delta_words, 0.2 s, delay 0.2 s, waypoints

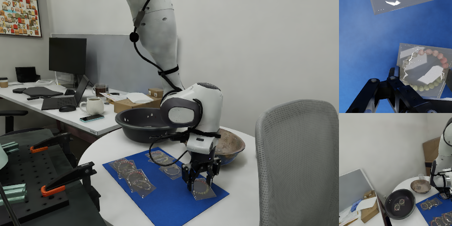R 123 435 576, 2 100 0, 91 -2 40, 66. Camera 447, 2 30 95, 100 -5 0

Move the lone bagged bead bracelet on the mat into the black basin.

R left 3 down 1 away 4 tipleft 1 open 22
